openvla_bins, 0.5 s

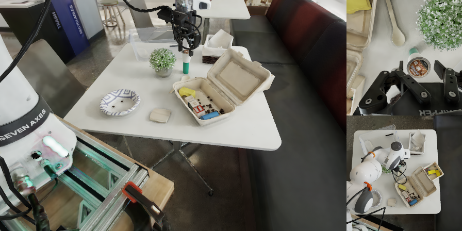R 56 -286 763, 3 71 71, -65 -52 55, 66. Camera 441, -2 -71 -70

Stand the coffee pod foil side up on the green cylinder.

127 85 86 128 128 128 255
